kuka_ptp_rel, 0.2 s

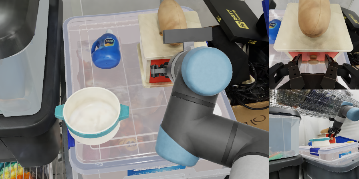R joints -207 -74 94 -148 -72 -21, 729 -129 332, 67 1 -74, 2 -100 0, 52. Camera 152 11 999, 62 -5 -79, -7 -100 0

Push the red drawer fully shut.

PTP_REL {A1 0.21, A2 0.49, A3 -0.69, A4 0.15, A5 -0.13, A6 0.17}
GRIP(52.1)
